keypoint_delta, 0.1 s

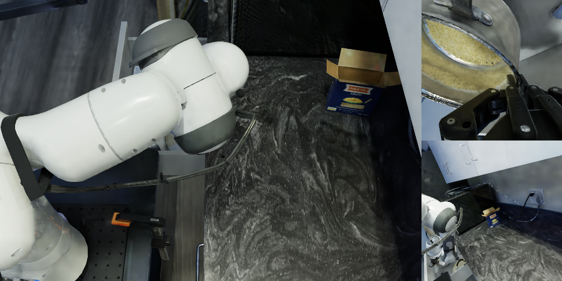R -208 1068 886, -27 78 56, -73 21 -65, 9. Camera 981, 0 84 54, 100 0 0

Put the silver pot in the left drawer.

R493504497495504491508500502
